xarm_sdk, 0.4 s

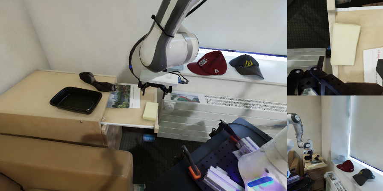R 460 69 88, 3 -1 -100, 69 73 2, 86. Camera 81 410 506, 62 -46 -64, -55 -83 7
arm.set_servo_cartesian([459.6, 68.6, 87.6, 179.1, 1.9, 136.6])
arm.set_gripper_position(850)

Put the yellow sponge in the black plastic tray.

arm.set_servo_cartesian([468.5, 64.2, 76.8, 179.6, 3.9, 137.2])
arm.set_gripper_position(846)
